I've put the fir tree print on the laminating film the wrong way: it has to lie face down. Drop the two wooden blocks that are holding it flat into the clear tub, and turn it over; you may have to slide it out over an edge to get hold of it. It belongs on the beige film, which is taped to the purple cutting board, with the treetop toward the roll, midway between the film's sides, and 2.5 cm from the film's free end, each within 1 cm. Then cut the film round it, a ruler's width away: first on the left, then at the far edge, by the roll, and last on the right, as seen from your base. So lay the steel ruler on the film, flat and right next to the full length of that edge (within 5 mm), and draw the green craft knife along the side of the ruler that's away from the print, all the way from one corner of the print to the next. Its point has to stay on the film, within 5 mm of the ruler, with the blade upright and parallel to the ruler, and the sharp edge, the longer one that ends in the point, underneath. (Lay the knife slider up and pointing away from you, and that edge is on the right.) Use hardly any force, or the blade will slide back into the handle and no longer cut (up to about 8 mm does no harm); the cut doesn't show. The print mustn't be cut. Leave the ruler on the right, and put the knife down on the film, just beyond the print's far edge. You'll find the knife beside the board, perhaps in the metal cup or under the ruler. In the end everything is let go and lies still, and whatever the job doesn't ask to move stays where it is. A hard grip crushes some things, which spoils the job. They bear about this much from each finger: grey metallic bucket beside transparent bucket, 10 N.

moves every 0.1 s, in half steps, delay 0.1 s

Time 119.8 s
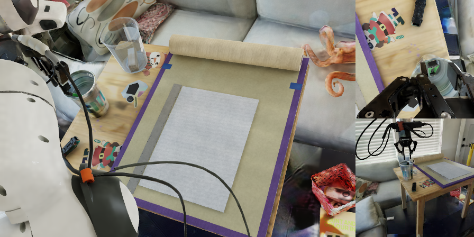C556 R396640376492599488420501560034e442592275

R502520504500464500500
R503520505500466500500
R503518505500470500500
R502518504500474503500
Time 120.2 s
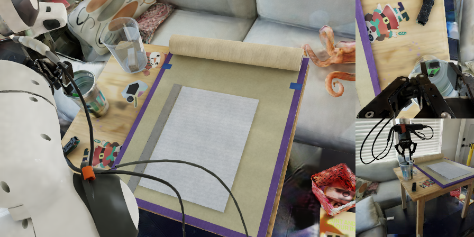C556 R396643377495599487412502547034e442593276

R500516503500478503500
R502516501502484501500
R502518501502490501500
R502518501502492501500
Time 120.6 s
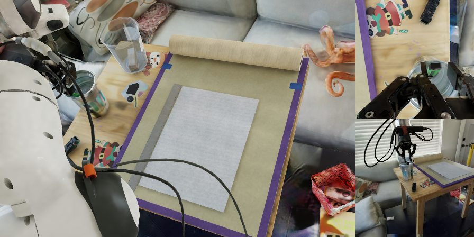C556 R397645377496599486408502540034e442594277

R502520501502494501500
R502522504502494501500
R502520504503496503500
R502518504503496503500
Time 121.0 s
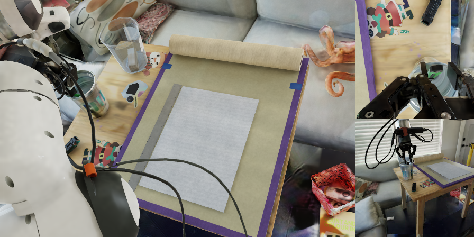C556 R397647376496599485408502540034e442594277

R502514504504496501500
R502510504506496502500
R500508506506496502500
R502508504506496502500
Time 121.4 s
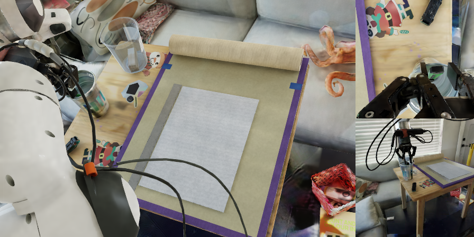C556 R396648376496599485408503540034e442594277

R503506503504496501500
R504504498
R504502495
R504500495
